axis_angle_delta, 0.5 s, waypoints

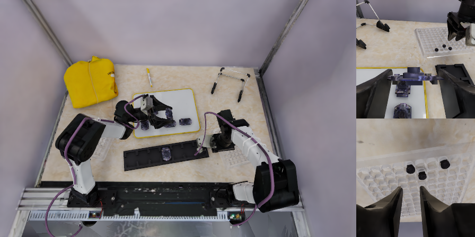R 226 -285 62, 5 7 -100, 99 15 6, 25. L 338 -26 165, 10 -99 10, -99 -10 2, 64. Camera -82 -48 931, 46 -2 -89, 0 -100 2

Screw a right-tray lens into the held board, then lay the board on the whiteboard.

right position: 1.1 0.4 -1.4; rotation: -0.48 -0.40 0.78 6.7; gripper: 2.5
left gripper: 2.4
